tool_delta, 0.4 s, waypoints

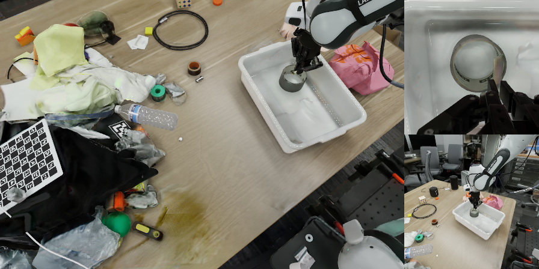R 307 694 581, 2 100 -4, 41 -4 -91, 9. Camera 794, 0 89 45, 100 0 0

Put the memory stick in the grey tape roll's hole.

R503480512504500500491
